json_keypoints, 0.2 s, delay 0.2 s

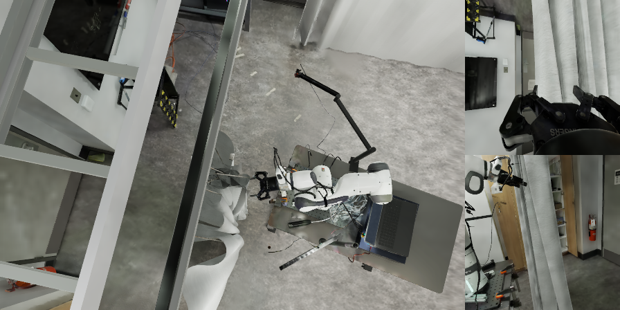R 392 180 549, 81 42 -41, -44 90 4, 88. Camera 394 425 2316, 8 -21 -97, -93 -37 0
{"arm": {"points": [294.7, 130.3, 598.0, 415.7, 132.1, 546.6, 368.5, 228.6, 551.3]}}

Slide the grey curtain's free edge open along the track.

{"arm": {"points": [281.5, 118.0, 586.8, 400.4, 112.7, 530.8, 356.5, 211.0, 531.7]}}
